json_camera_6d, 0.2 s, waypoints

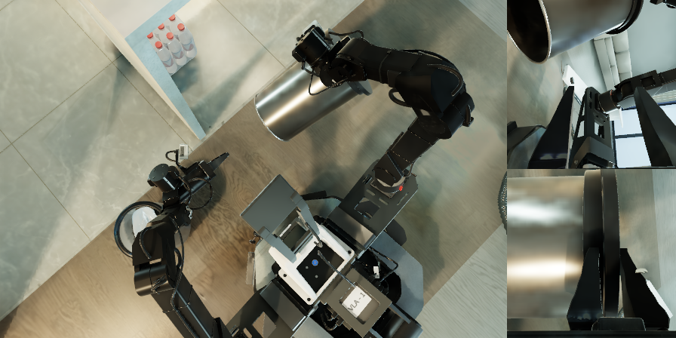R 218 -307 809, 25 -54 80, 71 -46 -53, 11. L -77 -42 867, 76 -63 16, 22 1 -98, 42. Camera 1405, 0 -15 -99
{"right": {"position": [0.218, -0.307, 0.809], "rotation": [-0.654, -0.705, -0.273, 0.715, -0.459, -0.527], "gripper": 0.011}, "left": {"position": [-0.077, -0.042, 0.867], "rotation": [-0.613, -0.776, -0.147, 0.215, 0.015, -0.976], "gripper": 0.042}}

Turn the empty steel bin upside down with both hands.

{"right": {"position": [0.231, -0.307, 0.848], "rotation": [-0.669, -0.720, -0.187, 0.641, -0.430, -0.636], "gripper": 0.000}, "left": {"position": [-0.094, -0.017, 0.848], "rotation": [-0.610, -0.766, -0.204, 0.338, -0.018, -0.941], "gripper": 0.042}}
